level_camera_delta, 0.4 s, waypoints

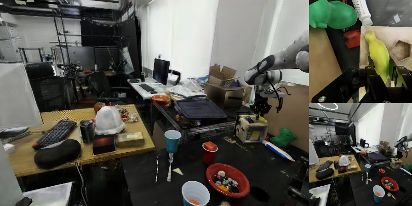R 701 436 896, 1 97 -24, -100 0 -3, 26. Camera 592, 0 35 94, 100 -1 0

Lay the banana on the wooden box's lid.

R500499498499500500488
